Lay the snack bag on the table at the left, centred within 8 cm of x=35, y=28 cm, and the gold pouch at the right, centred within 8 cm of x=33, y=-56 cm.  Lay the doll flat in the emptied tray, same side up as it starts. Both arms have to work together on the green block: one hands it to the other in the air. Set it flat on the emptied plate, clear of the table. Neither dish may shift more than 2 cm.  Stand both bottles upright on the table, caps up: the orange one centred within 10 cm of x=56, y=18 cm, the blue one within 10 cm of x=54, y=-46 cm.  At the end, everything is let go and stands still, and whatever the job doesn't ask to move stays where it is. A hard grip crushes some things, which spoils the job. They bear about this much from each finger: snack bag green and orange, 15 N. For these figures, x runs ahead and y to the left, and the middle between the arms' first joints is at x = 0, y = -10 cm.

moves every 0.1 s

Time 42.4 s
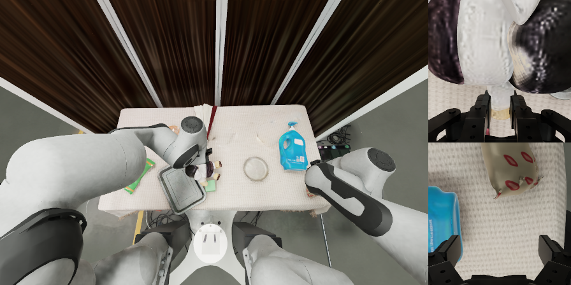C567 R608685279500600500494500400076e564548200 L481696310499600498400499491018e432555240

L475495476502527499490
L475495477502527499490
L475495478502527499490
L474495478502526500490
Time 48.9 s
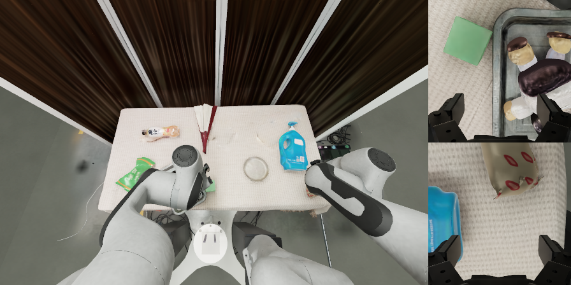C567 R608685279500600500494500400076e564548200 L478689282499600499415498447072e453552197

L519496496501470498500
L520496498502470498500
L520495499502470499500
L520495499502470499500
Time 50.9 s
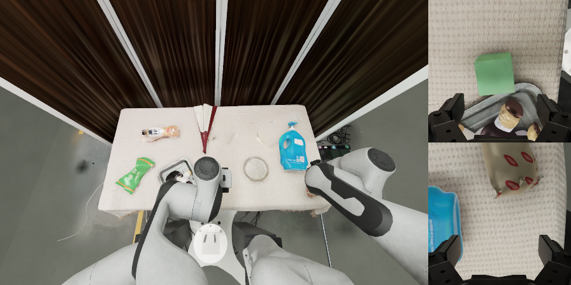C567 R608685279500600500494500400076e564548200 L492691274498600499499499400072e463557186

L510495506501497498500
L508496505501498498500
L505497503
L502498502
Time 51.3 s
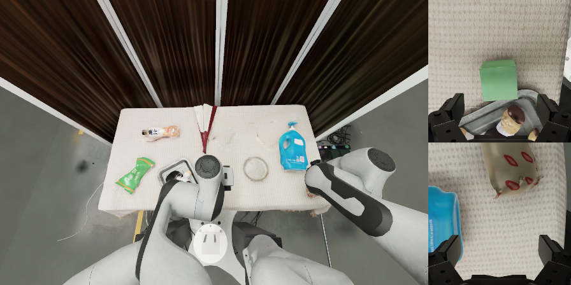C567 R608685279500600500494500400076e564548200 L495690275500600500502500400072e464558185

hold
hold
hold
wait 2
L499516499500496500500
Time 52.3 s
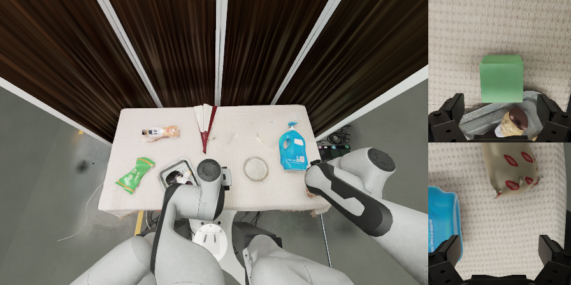C567 R608685279500600500494500400076e564548200 L491699276496600501509501400072e471561189

L508516499499497496500
L511512499499498495500
L513509500500498494500
L513509500500499494500
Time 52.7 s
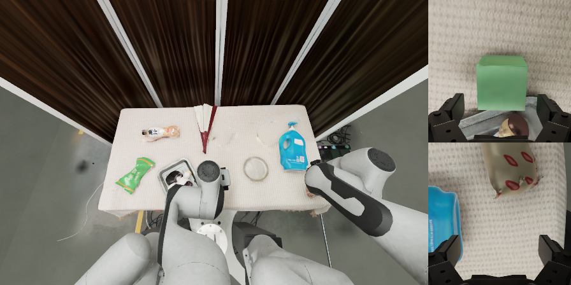C567 R608685279500600500494500400076e564548200 L491704275496600500512500401072e474562194

L512507500500500495500
L511506500500501495500
L512504501501501495500
L511502502501501496500
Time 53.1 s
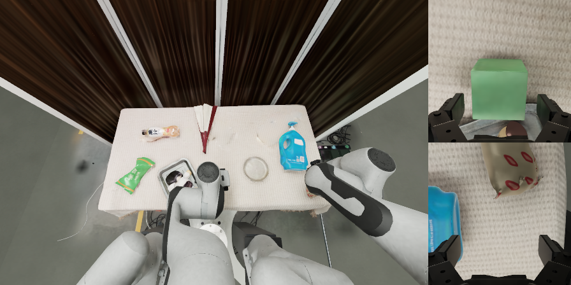C567 R608685279500600500494500400076e564548200 L491708275497600499512499401072e476563197

L511502502501501496500
L510501503501501496500
L510500504502501496500
L509498505502501497500
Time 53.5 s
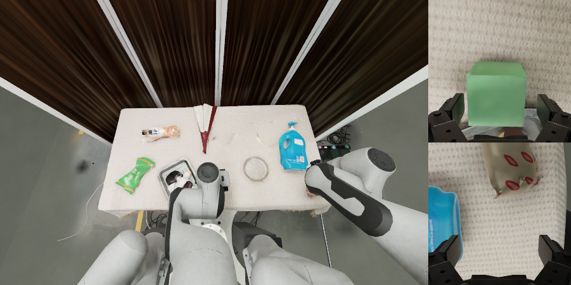C567 R608685279500600500494500400076e564548200 L492710274497600498513499401072e477563198

L509496505502501497500
L509495505502502497500
L509495504502502497500
L509495504502501497500
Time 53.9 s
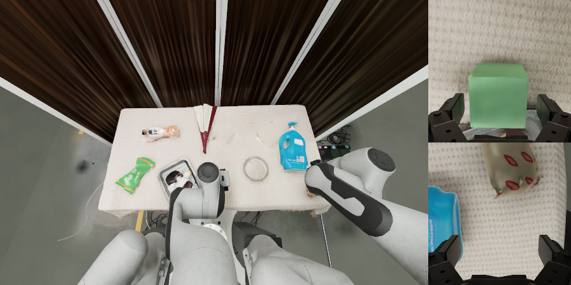C567 R608685279500600500494500400076e564548200 L492710275498600499512499401072e477563199

L508495503502501497500
L506496500
L504497498
L502499497
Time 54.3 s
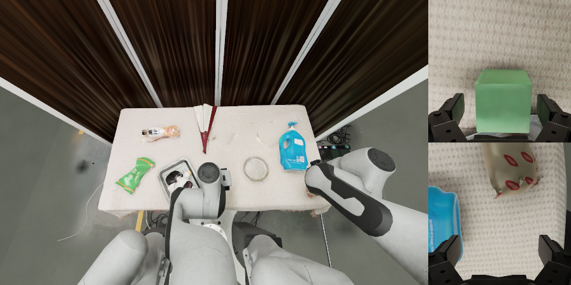C567 R608685279500600500494500400076e564548200 L494709276500600501511501401072e476562199

L500500497
L498500498
L496501498
L495501499
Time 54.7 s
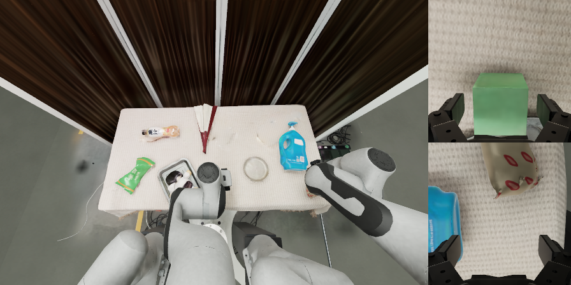C567 R608685279500600500494500400076e564548200 L495708276501600500511500401072e475562200

L496501499
L497501500
hold
hold
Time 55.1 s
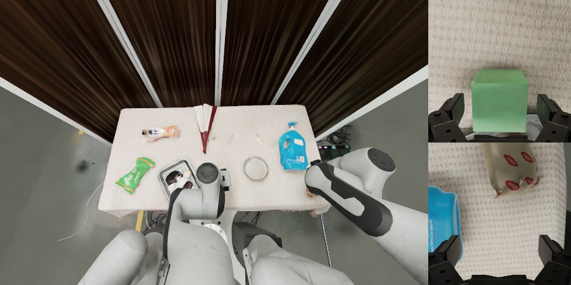C567 R608685279500600500494500400076e564548200 L494709275500600500511500401072e475562200

hold
hold
R490497505504496504500 L500500500500500500460
R481495510508492508500 L500500500500500500460
R472492515512489511500 L500500500500500500460
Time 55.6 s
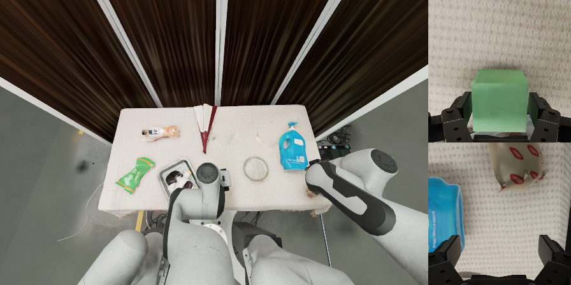C567 R605684280495600503498503400076e564548198 L494709275500600500511500401051e475562200

R467490518514487512500 L500500500500500500460
R465489519515487512500 L500500500500500500460
R464488519516487512500 L500500500500500500460
R465488519516487512500 L500490500500500500460
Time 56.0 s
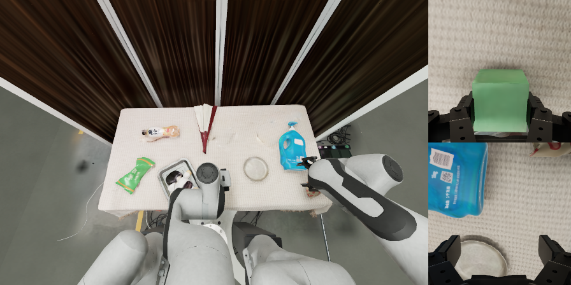C567 R595681285480597515511518402076e568549192 L494709275500600500511500401045e474561199

R465489519516487512500 L500479500
R466489519516487512500 L500470499
R466489519516487513500 L500465495
R467489519515487513500 L501468493497499500490
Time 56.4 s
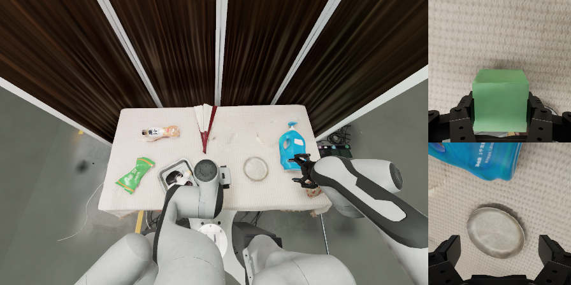C567 R586679290466591525521533408076e573551187 L494702278502600503511502401045e470559196

R467488519515487513500 L500471494497499499490
R468487519515487513500 L499473497498500498490
R468486520515488513500 L498474499499500498490
R470486521515488513500 L499472505499501493490
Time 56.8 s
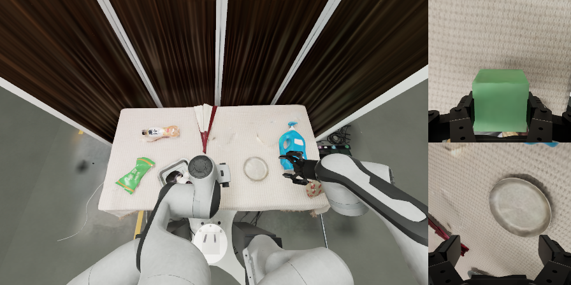C567 R574676294450580531528549418076e582555184 L495693278507600501512500401045e464557192

R471485522515488513500 L500470511500502488490
R473484523514487512500 L501471517500502483490
R474484524514487512500e533514511 L504474518500502478490
R475483525515488512500 L507479518499502475490
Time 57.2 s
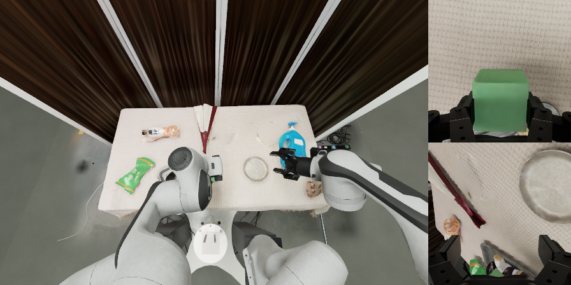C567 R562673298432565533531567432076e594560185 L494684284524597504510502401045e457554192

R475484525515488512500 L510481518498502474490
R476485525515488512500 L512482519498503473490
R475485525515488513500 L514481521498503472490
R476484526515488513500 L516479524499503471490
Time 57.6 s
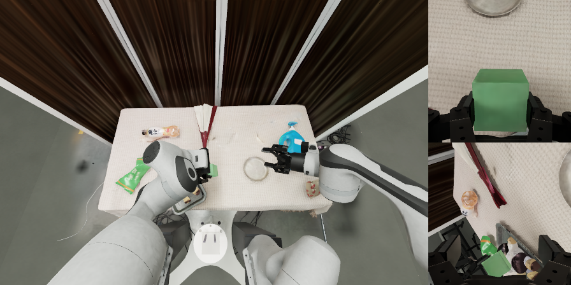C567 R553670302421553531531578446076e603565189 L494681289545589504509500400045e451551198

R476484527515489513500 L518476527500503471490
R477483527515489513500 L519474530500503471490
R477483528515489513500 L518474531500503470490
R477484528515489514500 L516473533500503470490
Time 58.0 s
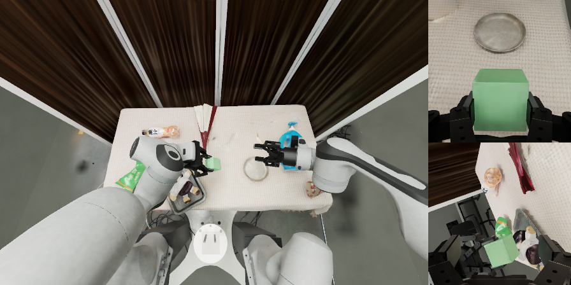C567 R541666307409534524525590464076e615576197 L496675296570571503506498400045e444549210

R477485528515489513500 L514473535501503470490
R478486528515488513500 L513474535501502470490
R478487528515488513500 L513474536501502469490
R479488528515488512500 L512474535501502469490
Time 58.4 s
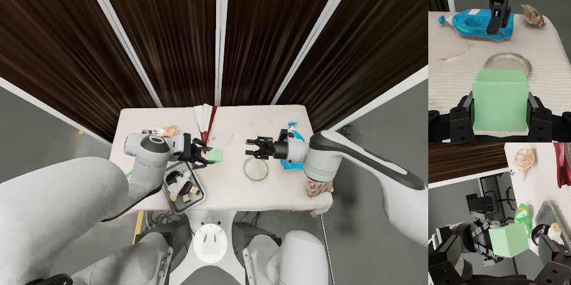C567 R531662311403517515514597480076e624587207 L498669304587549503504498400045e436550223

R480490528515488511500 L511474535501503470490
R489493524511492508500 L509480528500502478490
R492494523510493507500 L508481527500502479490
R494496521509493505500 L508481523501502481490
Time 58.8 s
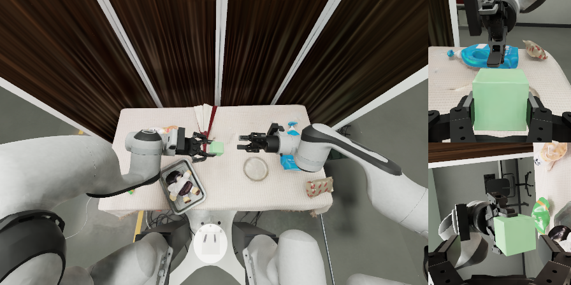C567 R523658315400504505503600492076e628597217 L500665311596529502503498400045e427553235

R496496520509493505500 L508480521501503482490
R498498519508495503500 L506483519501502485490
R502501517506497501500 L504484518501502486490
R506503514504499499500 L504485516501502487490
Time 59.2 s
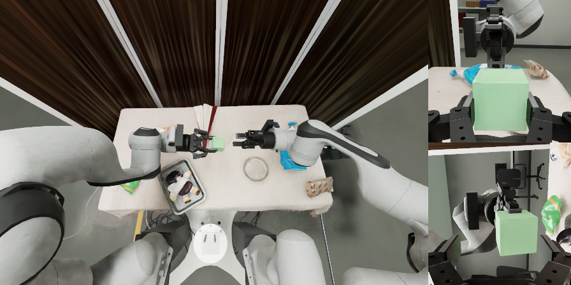C567 R520657317400498500498600498076e629603222 L501662314598517502502499400045e422556242

R509504512503500497500 L503485515501502488490
R511504511502501496500 L502485514501502488490
R511504510502501496500 L502485514501502488490
R511504510502501496500 L502486514501502488490
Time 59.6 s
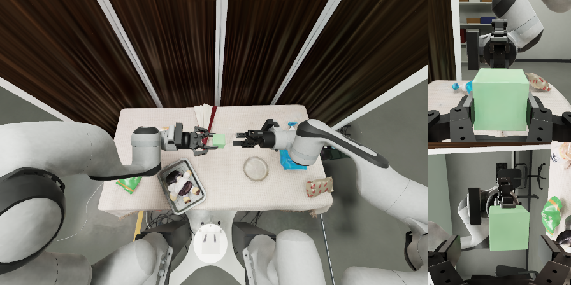C567 R520657318400498500498600499076e629604222 L502660317600507502502499400045e418560247

R510503509501501497500 L501488511501502491490
R506502506 L501490509500502493490
R503501503 L500491506500502495490
L500491505500502496490
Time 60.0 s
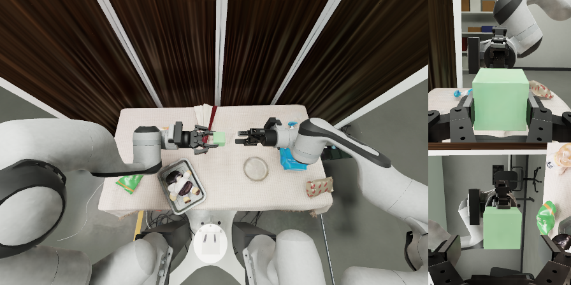C567 R522658320400500501500600501076e629604222 L502659319600502502502499400045e416562250

L499491504501502497490
L499491504501502497490
L499493503
L500497501
